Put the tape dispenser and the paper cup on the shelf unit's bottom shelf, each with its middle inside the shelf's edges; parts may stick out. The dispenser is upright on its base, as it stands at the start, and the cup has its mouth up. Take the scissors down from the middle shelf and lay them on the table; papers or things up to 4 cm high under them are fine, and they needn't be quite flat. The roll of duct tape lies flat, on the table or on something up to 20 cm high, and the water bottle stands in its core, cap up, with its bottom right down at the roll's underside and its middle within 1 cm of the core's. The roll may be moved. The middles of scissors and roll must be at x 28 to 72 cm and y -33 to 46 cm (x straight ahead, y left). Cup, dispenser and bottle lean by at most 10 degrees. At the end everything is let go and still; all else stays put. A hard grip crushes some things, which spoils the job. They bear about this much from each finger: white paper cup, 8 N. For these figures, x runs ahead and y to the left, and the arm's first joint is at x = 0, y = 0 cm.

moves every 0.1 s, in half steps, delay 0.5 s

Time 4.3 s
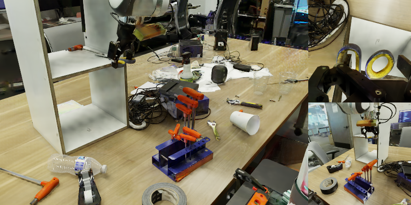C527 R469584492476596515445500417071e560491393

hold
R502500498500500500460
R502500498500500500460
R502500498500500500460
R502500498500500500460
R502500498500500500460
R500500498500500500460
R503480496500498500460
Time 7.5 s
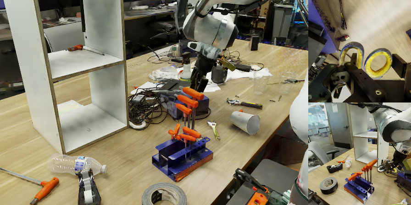C527 R541624506472596498509500400055e574496410

R497552514
R494532519
R494520519
R495512517
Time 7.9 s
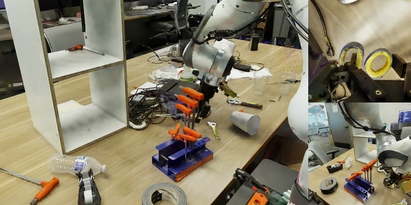C527 R544650502472596496510499401055e572506420

R495506513
R495502513
R496500511
R498498512
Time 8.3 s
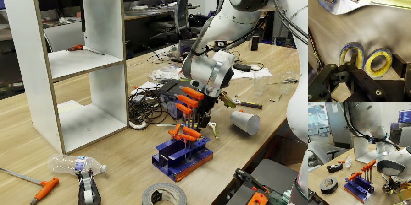C527 R544659501472596496510499401055e571512424

R498500512
R498500510
R499502506
hold
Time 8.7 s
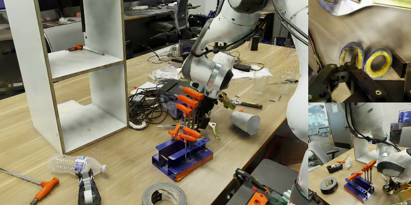C527 R544660502472596496510499401055e571513425

hold
hold
hold
hold
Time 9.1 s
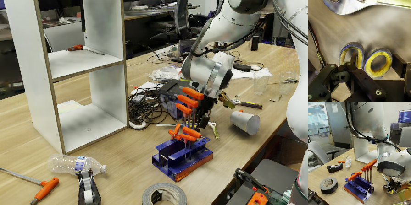C527 R544660503472596497510500401055e571513425

hold
R500498500500500500514
R500498500500500500511
R500498500498500500511
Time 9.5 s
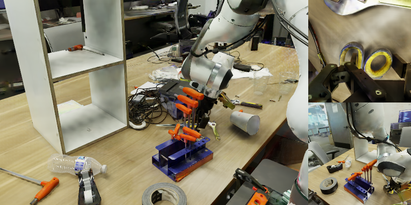C527 R544661503472596497510500401055e571513426

R500498500498500500505
hold
hold
R501500496
R501500496
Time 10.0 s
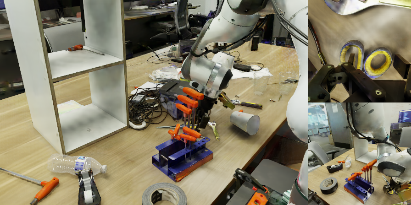C527 R544660503472596497510500401066e571513426

R501500496
hold
hold
hold
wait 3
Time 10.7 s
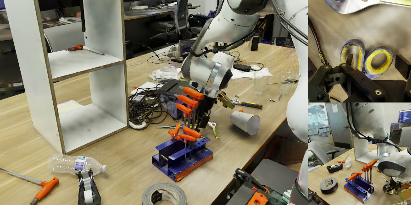C527 R544660503471596497511500401066e571513426

hold
hold
hold
R507478497
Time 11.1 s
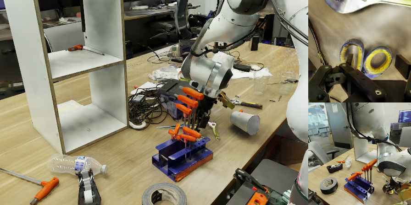C527 R544660503471596497511500401066e571513426

R513458494
R543426500502518500500
R569398503502536502500
R597394505501560504500
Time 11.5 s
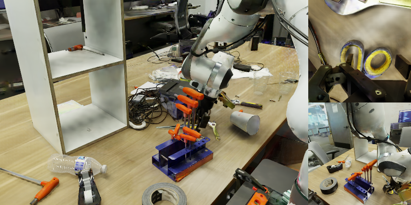C527 R544660503472596496510499401066e571513426

R612398501500574508500
R620414501502584513500
R626428502506588513500
R630444503508590512500
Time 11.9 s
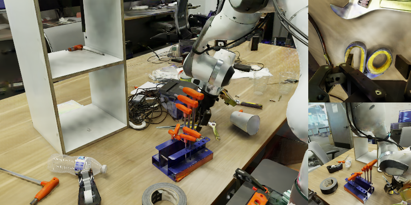C527 R548655506473596499504500400066e573510424

R630456503508590512500
R626472500508588510500
R624482502509586508500
R600498497507570505500
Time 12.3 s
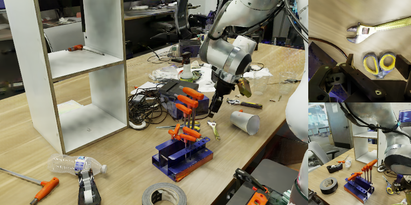C527 R564643510470595509471500404066e578503419

R579512493506554503500
R545512490504534501500
R523510488502520498500
R508508489501510496500
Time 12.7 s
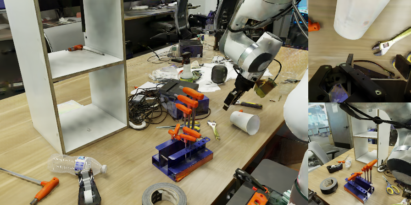C527 R586638515473592527428499431066e584499416

R504506489501506496500
R504506489501506496500
R506506489501504496500
R504506489
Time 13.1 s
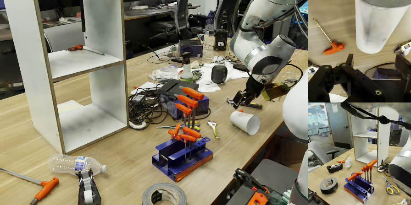C527 R595639515477591534415498447066e586499417

R503504493
R503500494
R502498498
R502496500
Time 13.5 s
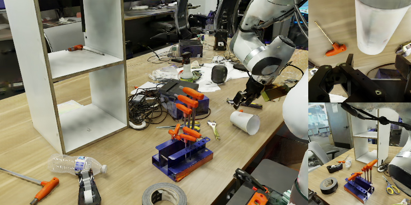C527 R595639515478591534414499448066e586499417

R500496500
R498496500
R498496500
R498496500
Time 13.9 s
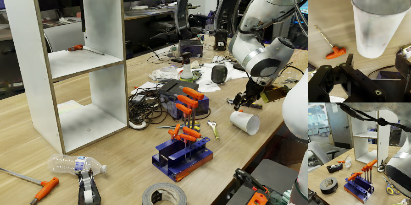C527 R596640514480592534414500450066e586499417

R500496500
R500496500
R500496500
R500496500
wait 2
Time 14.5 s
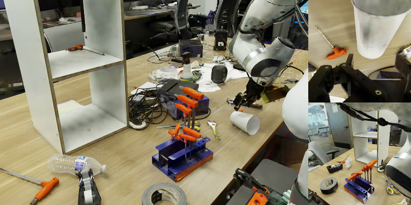C527 R596640514480592534414500450066e586499417

hold
hold
hold
R497510495500506500517
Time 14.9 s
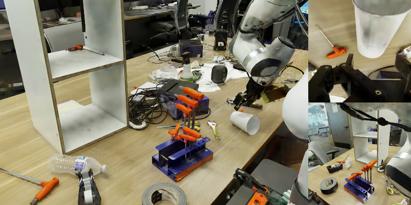C527 R596639514480592535414500449066e586499417

R498518491500510500517
R497530493500510500514
R498538498500508498505
R501548504
R504554509
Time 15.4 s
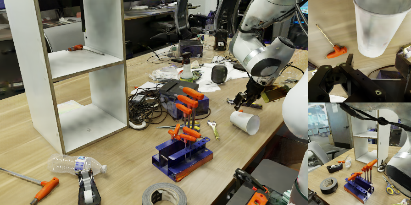C527 R596639514480592535414500449068e586499417

R506558513
R506558520
R508546524
R507536526
